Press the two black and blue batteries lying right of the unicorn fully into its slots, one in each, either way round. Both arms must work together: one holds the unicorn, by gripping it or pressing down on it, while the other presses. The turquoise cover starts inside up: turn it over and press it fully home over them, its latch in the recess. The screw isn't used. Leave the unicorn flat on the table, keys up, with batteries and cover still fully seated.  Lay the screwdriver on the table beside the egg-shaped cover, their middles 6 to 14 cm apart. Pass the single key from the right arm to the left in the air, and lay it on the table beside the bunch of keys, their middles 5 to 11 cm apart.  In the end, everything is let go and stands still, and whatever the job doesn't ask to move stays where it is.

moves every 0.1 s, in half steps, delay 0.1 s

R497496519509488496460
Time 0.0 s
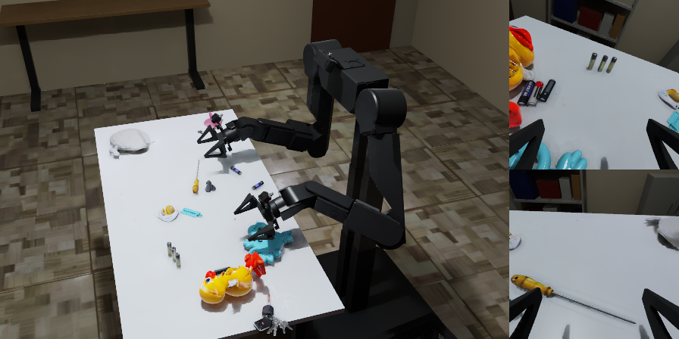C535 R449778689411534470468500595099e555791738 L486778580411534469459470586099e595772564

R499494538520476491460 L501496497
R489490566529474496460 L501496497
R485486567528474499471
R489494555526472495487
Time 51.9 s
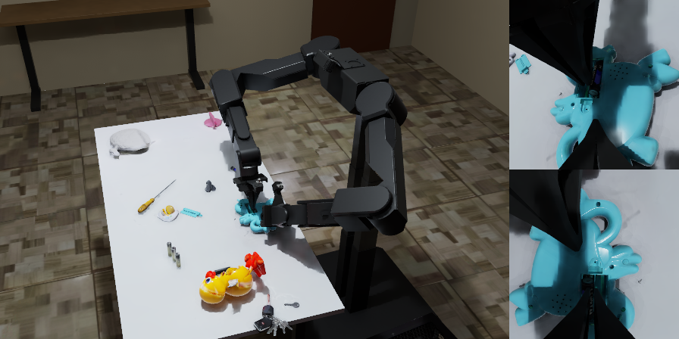C535 R496791619509595471405500470004e471717703 L502792610449555566586532540000e576722536

R505524507 L531548496496500486500
R507526510 L531548496496500486500
R510530513e505528507 L531548496495500487500
R511534515e504530509 L531548496495500487500
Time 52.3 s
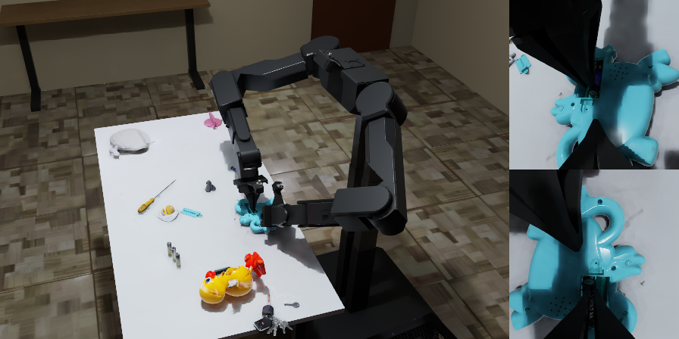C535 R496792619508595470405499470004e471718703 L502792610449555566586532540000e576722536

R510536519 L531548496496500486500
R506534519 L531548496496500486500
R505530517 L531548496495500487500
R505530517 L531548496495500487500
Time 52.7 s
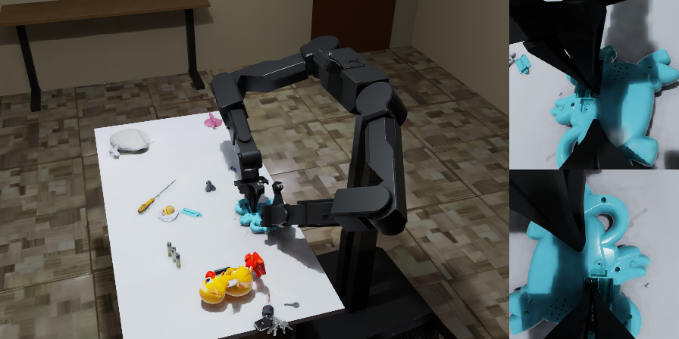C535 R497794620509595469405499469003e471720704 L502792610449555566586532540000e576722536

R505530517 L533548497496500486500
R505530517 L532548497496500486500
R506530519 L531548496495500487500
R505530517 L531548496495500487500
R505530517 L531548496496500486500
R506530519 L531548496496500486500
R502512506 L531548496495500487500
R500494496 L531548496495500487500
R496472506 L531548496496500486500
R493454514500498500500 L531548496496500486500
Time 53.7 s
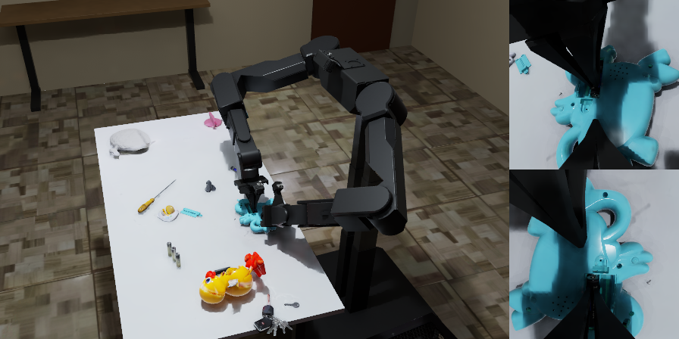C535 R497794621510596472405501470003e471719705 L502792610449555566586532540000e576722536

R488462538493490499524 L533548495495500487500
R479480563491488499524 L531548496495500487500
R472502577495492498515e496502588 L531548496496500486500
R477502575495490498500e501504584 L531548496496500486500
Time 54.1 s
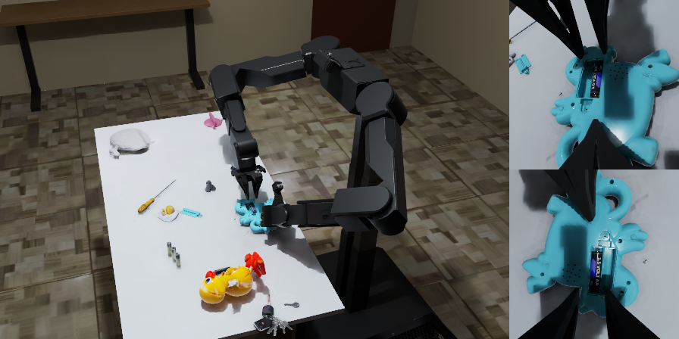C535 R494788629514594470407502464026e469716714 L502792610449555566586532540000e576722536

R483500568492490497500 L533548495495500487500
R483502572495488498500 L531548496495500487500
R486504554497492499500 L531548496496500486500
R485504552497494499500 L531548496496500486500
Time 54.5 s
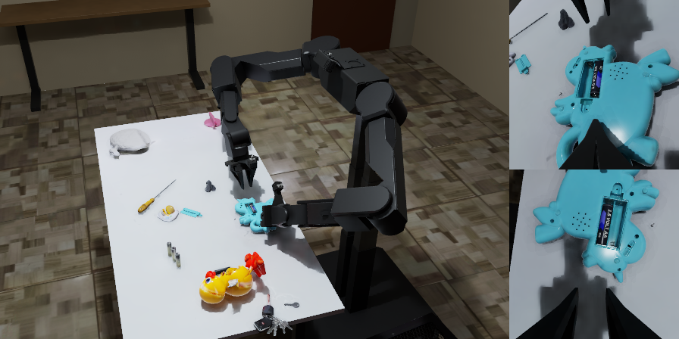C535 R490787642518592466410502457026e470714730 L502792610449555566586532539000e576722536

R486504560495488498500 L531548496496500486500
R477504579496490500500 L531548496496500486500
R475506558e513500557 L533548495495500487500
R479502552498494501500e514502548 L531548496495500487500
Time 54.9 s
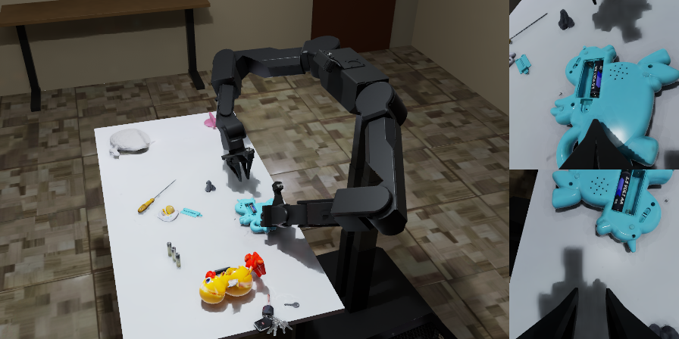C535 R488787654522591465413502450026e472712741 L502792610449555566586532539000e576722536

R484500555492488497500 L531548496496500486500
R472506573495492498500 L533548495496500486500
R467512562500498500500 L531548496496500486500
R472508553497496499500 L531548496496500486500
